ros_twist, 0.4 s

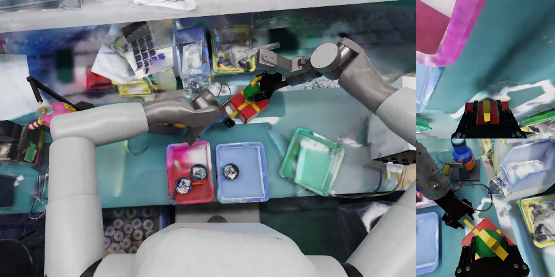R 506 -124 148, 8 64 -76, 99 -12 1, 50. L 445 -45 35, 23 -30 -92, 79 61 0, 35. Camera 138 3 855, 27 4 -96, 1 -100 -4

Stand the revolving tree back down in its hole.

right_twist: {linear: {x: 0.000, y: 0.001, z: -0.011}, angular: {x: 0.00, y: 0.00, z: 0.00}}
right_gripper: {position: 0.007}
left_twist: {linear: {x: 0.000, y: 0.000, z: 0.000}, angular: {x: 0.00, y: 0.00, z: 0.00}}
left_gripper: {position: 0.035}
